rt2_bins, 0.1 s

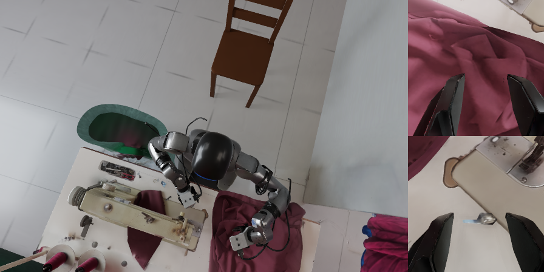R 205 -21 28, 51 52 -68, 70 -71 -2, 47. L 269 193 113, 29 -43 -86, -82 -57 1, 40. Camera 146 16 1201, -22 -7 -97, -30 95 0

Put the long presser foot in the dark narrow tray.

0 128 128 124 128 128 128 105 128 128 128 128 128 128 129
